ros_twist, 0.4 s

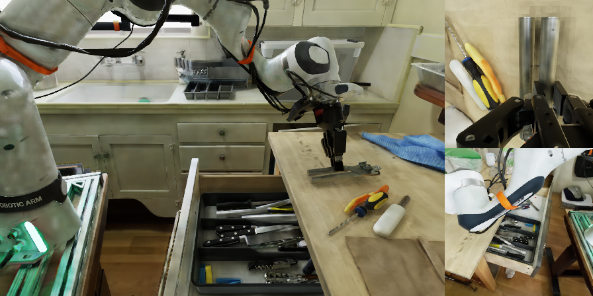R 709 -62 31, -5 -59 -81, 31 76 -57, 17. Camera 266 -548 382, 24 86 -45, 96 -26 1

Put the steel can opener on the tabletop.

twist: {linear: {x: 0.000, y: 0.003, z: 0.000}, angular: {x: 0.01, y: -0.01, z: -0.01}}
gripper: {position: 0.000}
